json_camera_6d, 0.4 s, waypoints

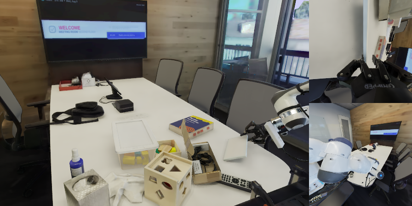R 510 197 1152, -70 45 55, -53 -85 2, 37. Camera 623, 1 -94 -33
{"arm": {"position": [0.510, 0.197, 1.152], "rotation": [-0.479, 0.278, -0.833, -0.531, -0.847, 0.022], "gripper": 0.037}}

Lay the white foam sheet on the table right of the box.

{"arm": {"position": [0.525, 0.218, 1.152], "rotation": [-0.478, 0.287, -0.830, -0.537, -0.843, 0.018], "gripper": 0.050}}
